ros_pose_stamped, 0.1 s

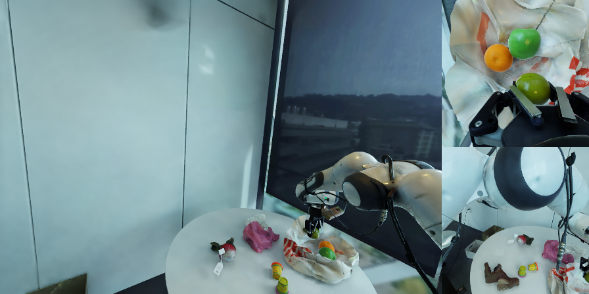R 678 -266 120, 0 -3 -100, -21 98 -3, 60. Camera -5 544 702, 94 -32 -15, -31 -95 8
pose: {position: {x: 0.6782, y: -0.2662, z: 0.1203}, orientation: {x: 0.103, y: -0.994, z: 0.017, w: 0.004}}
gripper: {position: 0.0598}

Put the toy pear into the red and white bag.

pose: {position: {x: 0.6865, y: -0.2711, z: 0.0797}, orientation: {x: 0.112, y: -0.994, z: 0.000, w: 0.004}}
gripper: {position: 0.0202}
